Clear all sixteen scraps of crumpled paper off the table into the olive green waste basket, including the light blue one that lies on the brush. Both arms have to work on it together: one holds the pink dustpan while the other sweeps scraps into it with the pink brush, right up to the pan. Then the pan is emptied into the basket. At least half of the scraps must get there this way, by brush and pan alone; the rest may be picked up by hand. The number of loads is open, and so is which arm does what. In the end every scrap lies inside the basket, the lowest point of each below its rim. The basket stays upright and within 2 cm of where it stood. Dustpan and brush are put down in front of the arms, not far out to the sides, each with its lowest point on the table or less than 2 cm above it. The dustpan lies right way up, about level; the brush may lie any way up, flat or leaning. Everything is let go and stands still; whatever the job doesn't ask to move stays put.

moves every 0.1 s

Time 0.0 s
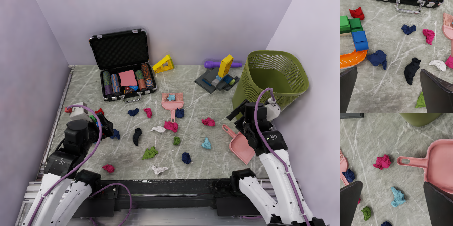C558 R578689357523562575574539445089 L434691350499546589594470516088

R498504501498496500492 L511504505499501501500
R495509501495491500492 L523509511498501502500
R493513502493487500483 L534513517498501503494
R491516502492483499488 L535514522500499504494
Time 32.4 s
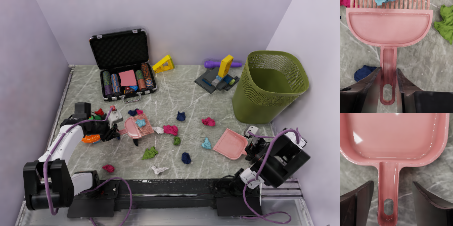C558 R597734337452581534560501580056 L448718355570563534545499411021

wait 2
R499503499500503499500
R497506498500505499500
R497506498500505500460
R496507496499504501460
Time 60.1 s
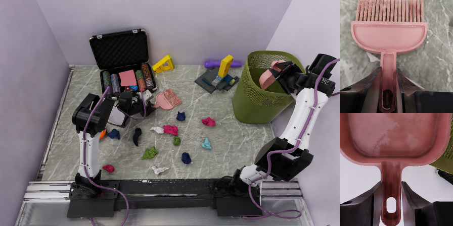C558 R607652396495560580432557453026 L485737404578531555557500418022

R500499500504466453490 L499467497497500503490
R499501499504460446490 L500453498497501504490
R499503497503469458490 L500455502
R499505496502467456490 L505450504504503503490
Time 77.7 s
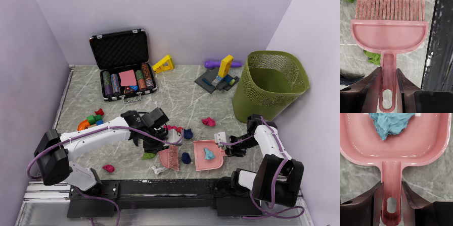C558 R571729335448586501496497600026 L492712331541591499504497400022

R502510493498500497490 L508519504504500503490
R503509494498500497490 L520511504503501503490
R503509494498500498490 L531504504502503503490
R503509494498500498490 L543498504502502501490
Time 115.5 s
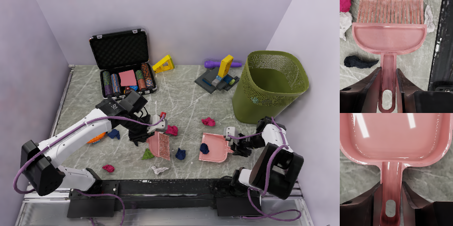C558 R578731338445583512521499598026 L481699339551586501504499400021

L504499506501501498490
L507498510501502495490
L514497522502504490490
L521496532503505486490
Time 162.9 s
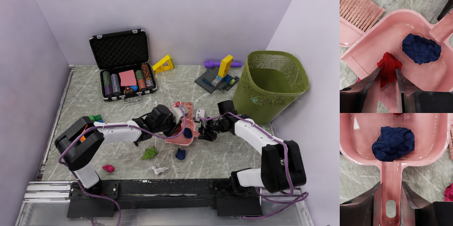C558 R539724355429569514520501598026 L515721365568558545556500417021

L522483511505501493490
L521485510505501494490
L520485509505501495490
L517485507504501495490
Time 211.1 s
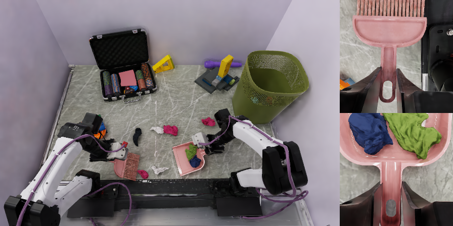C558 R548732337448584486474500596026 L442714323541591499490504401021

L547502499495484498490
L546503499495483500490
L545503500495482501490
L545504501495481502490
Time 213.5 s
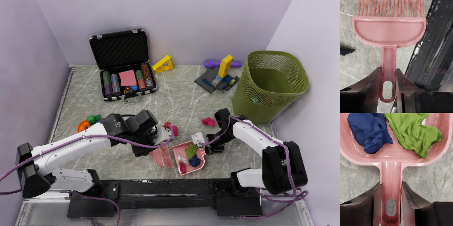C558 R548731337448584486474500596026 L481700327540591511528499404021

R501501498 L470485505501503502490
R501501498 L482488503501503502490
R501501498 L487489503501503501490
L489489504
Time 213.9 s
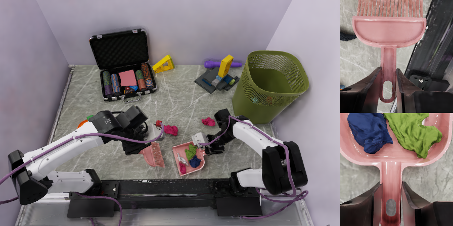C558 R548732337448584485474501597026 L473699327538592509527499404021

L490488506
L491487506502501499490
L494487505502502499490
L495488505
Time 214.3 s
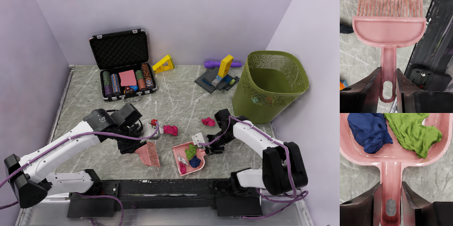C558 R548732337448584486474500597026 L469698327537593508527498404021

L496488506503501499490
L496487507503501499490
L497487507503501499490
L500488506503501498490
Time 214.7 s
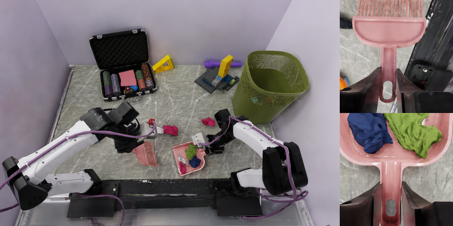C558 R548732337448584486474500597026 L466697328536593508526498404021

L503489506503501498490
L504490505503501498490
L505490505503500498490
L505490506503500498490
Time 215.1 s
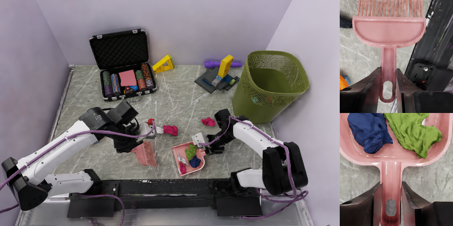C558 R548732337448584486474500597026 L466697328536593508526498403021

L505491505502500498490
L503495504
L502499502
hold
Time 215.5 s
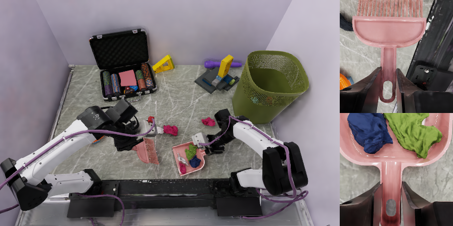C558 R548732337448584486474500597026 L467694329538592510526500403021

L500502501
hold
hold
hold
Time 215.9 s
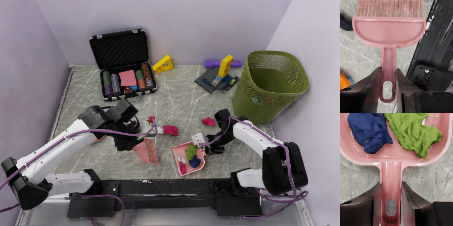C558 R548732337448584486474500597026 L467695329537592510526500403021

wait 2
R501498501499500505490 L495501513501503499490
R502496501497500510490 L489502527501506498490
R503492503496500513490 L484503539501508498490
R501488503496500515490 L484503542501512497490
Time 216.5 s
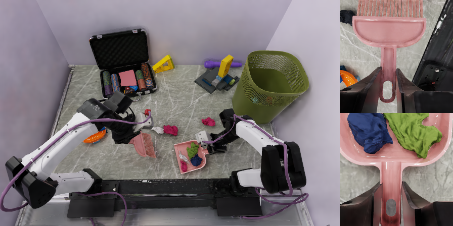C558 R551731337443581486478501598026 L463695338538592510526499404021

R499484504497499517490 L486503540501516496490
R495483506499498514490 L492502526501515496490
R497477511501502512490 L492501525501515496490
R499472514501506510490 L491501526501515496490
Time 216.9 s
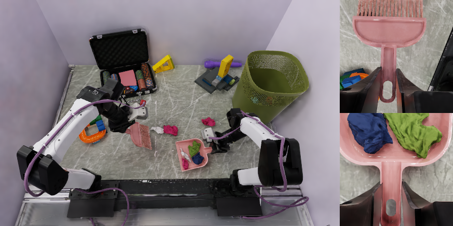C558 R552729338435574485481502598026 L458696349541591506517499401021

R502466517501510509490 L488501533501515495490
R502470516502509507490 L489503526500511496490
R502468515502509506490 L490504524500512496490
R503466515500512506490 L491502524499513495490
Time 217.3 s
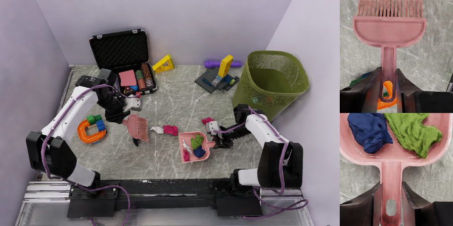C558 R554722342431572493490500600026 L454697361544590504509500400021

R506462518500515506490 L489501532499514495490
R503468516500513506490 L491502524499511496490
R504465517500514506490 L492503519498511496490
R506461518499517506490 L494502515498511496490
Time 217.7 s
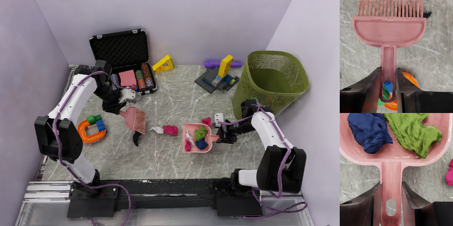C558 R557714347429571503504500600026 L450698372546589502500502400021

R507461520500517506490 L494499515497510495490
R508456523501518506490 L496502507497507496490
R508456521501518506490 L500502495496505497490
R507458520500517506490 L505500488496504498490
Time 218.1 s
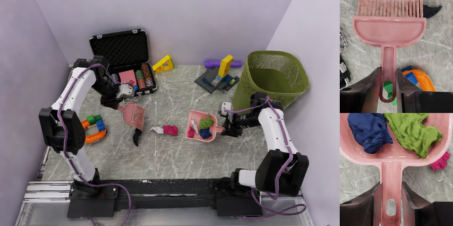C558 R561704352430569516522500598026 L447699378547588499494502400021

R509455522501518506490 L505498489496502498490
R509454522501518506490 L505498490496501498490
R511451524501518506490 L505498491497501498490
R512449525502518505490 L504499492497501498490
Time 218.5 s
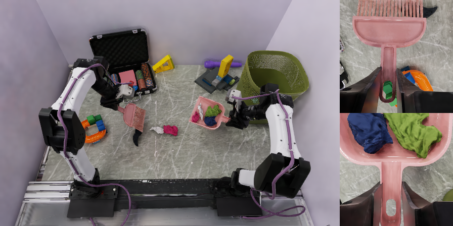C558 R565692358432568529539500592026 L447699376548588497493501400021

R512450525501518505490 L503499494
R512453525501518505490 L503499496
R509467519500514505490 L502499498
R511467519500514504490
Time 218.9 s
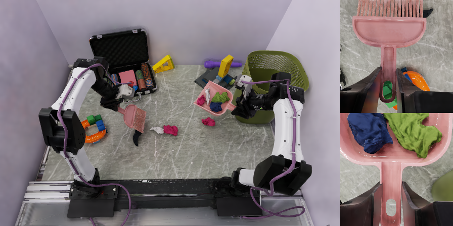C558 R568680364436565540553500585026 L448699375549587496493499400021

R513465521500515503490
R516457526501517503490
R514466523502514501490
R516468521501515501490
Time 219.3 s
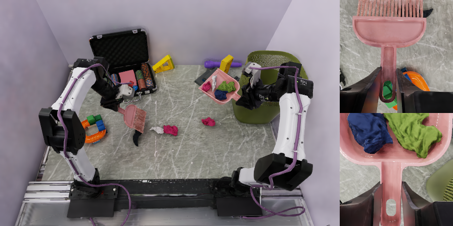C558 R571669369439563549564502577026 L448699375549587495493499400021

R518468522501516500490
R522460527502519499490
R529460532503522499490
R534465533502525499490
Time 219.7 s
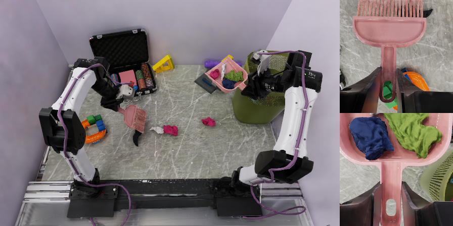C558 R575660374446562556573503568026 L448699375549587495493499400021

R530477527501521499490
R535486528502523499490
R540489531504525498490
R535488529506520497490
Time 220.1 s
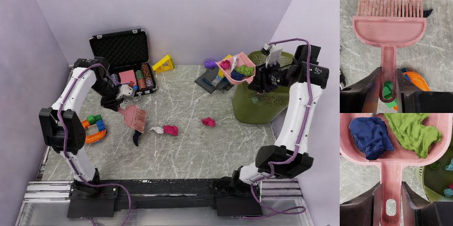C558 R583657379458564565587507549026 L448699375549587495493499400021

R541486535507522496490
R542485537508523496490
R538483534509520495490
R538482534510520495490
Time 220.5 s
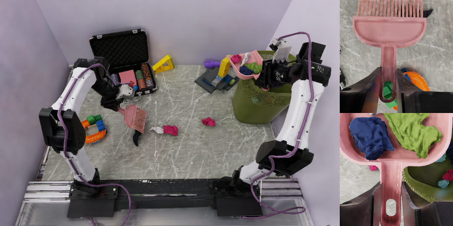C558 R591657384470565570594509533026 L448698375549587495493499400021

R536480532510518494490
R536479532510518494490
R534479530510516494490
R528481526510513494490
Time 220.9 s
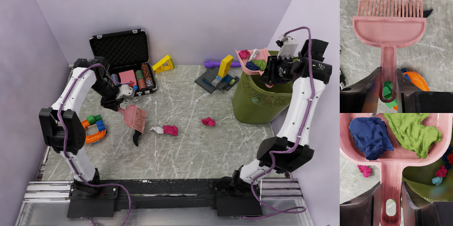C558 R597657388479565573598508520026 L448698375549587495493499400021

R526480523510511493490
R524480522510510493490
R525480523510510493490
R525480523510509493490
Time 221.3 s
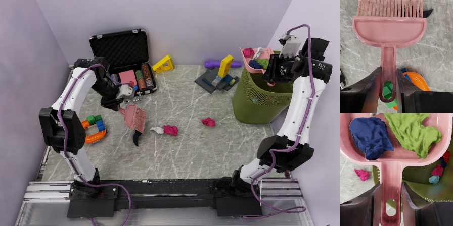C558 R599657390484565574599508514026 L448698375549587495493499400021

R525480523510509493490
R525479522510509493490
R522480521510508493490
R519480519508518509490
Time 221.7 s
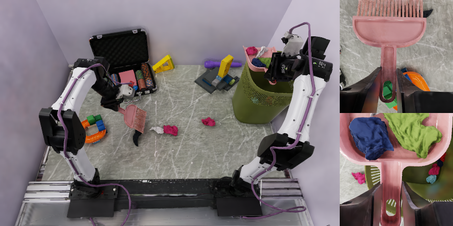C558 R602657392488565575599508509026 L448698375549587495493499400021

R517480517506529524490
R516480517505538538490
R514480517504542545490
R510481517504544549490
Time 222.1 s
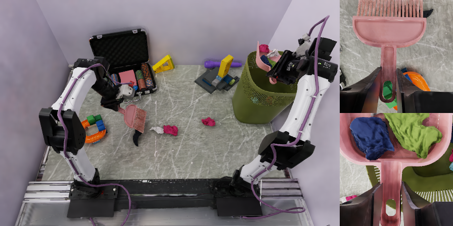C558 R604656392492565575591535480026 L448698375549587496493499400021

R507481517505544551490
R506483517505544553490
R506485516504544554490
R506479513505544553490
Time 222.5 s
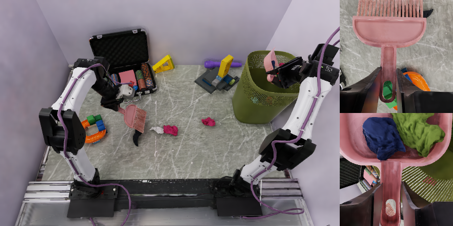C558 R605659393492566574538571441026 L448698375549587496493499400021

R505473512507544551490
R505471511507544550490
R506472511507544551490
R508473512506545551490
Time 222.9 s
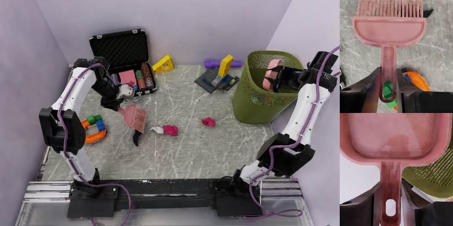C558 R604657393492565575481573435026 L448698375549587496493499400021

R509476512505545552490
R510477512506534536490
R510477511507522521490
R510478511508512507490
